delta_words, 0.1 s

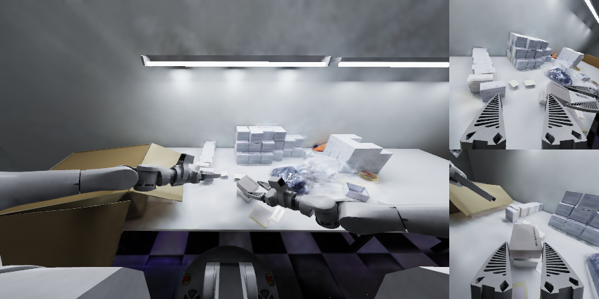R 160 543 508, -52 46 72, 76 -13 63, 90. L -81 480 553, 55 53 65, 83 -24 -51, 118. Base. Camera 654, 0 50 86, 100 0 0

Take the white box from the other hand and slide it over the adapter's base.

R down 4 away 1 tipaway 0 close 6 L down 2 away 1 tipnear 2 ccw 1 tipright 1 open 2
